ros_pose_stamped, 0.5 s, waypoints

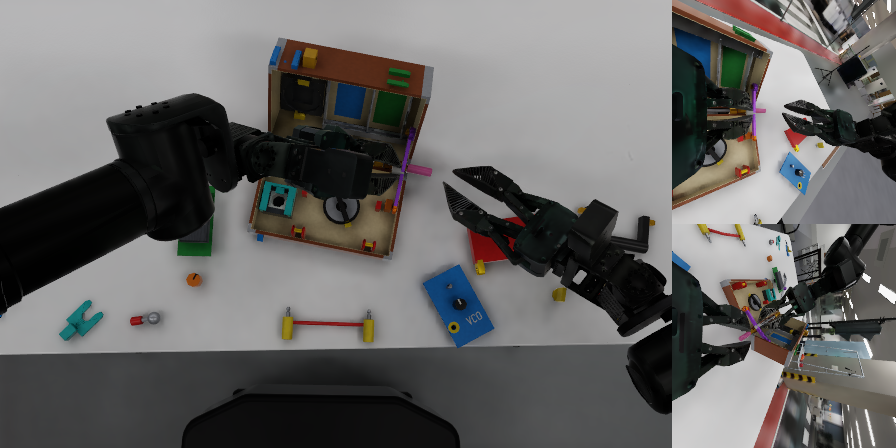R 497 -171 87, 60 72 -35, 77 -64 -1, 20. L 518 -88 64, 11 -73 -67, -92 17 -34, 10. Camera 303 -1 843, 17 -1 -98, 2 -100 2
right_pose: {position: {x: 0.4971, y: -0.1706, z: 0.0871}, orientation: {x: -0.744, y: -0.346, z: -0.517, w: 0.244}}
right_gripper: {position: 0.0205}
left_pose: {position: {x: 0.5180, y: -0.0879, z: 0.0637}, orientation: {x: 0.533, y: -0.742, z: 0.362, w: 0.183}}
left_gripper: {position: 0.0103}

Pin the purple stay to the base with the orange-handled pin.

right_pose: {position: {x: 0.4973, y: -0.1704, z: 0.0863}, orientation: {x: -0.744, y: -0.345, z: -0.518, w: 0.245}}
left_pose: {position: {x: 0.5195, y: -0.0873, z: 0.0523}, orientation: {x: 0.490, y: -0.750, z: 0.428, w: 0.116}}
left_gripper: {position: 0.0000}
